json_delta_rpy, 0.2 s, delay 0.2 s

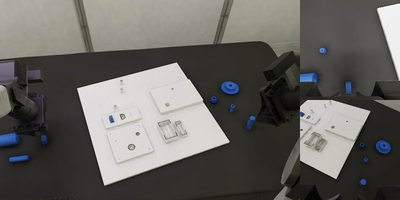R 283 -374 125, 57 41 -71, 57 -82 -1, 31. L 379 235 60, 46 -2 -89, -3 -100 0, 30. Camera -121 -5 711, 66 -10 -75, -16 -99 -1

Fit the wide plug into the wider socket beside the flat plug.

{"right": {"grip": 0.42}, "left": {"position": {"x": 1.0, "y": 0.0, "z": -3.3}, "rotation": {"roll": 0.1, "pitch": 0.1, "yaw": 0.0}}}
